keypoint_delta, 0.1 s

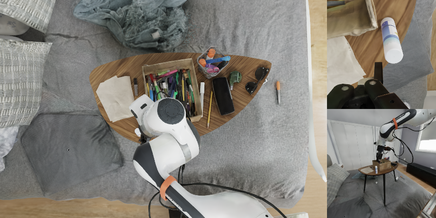R -73 1043 125, -27 96 -3, -3 -4 -100, 57. Camera 1194, 0 98 19, 100 0 0

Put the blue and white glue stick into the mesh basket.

R486498508495497509504503500
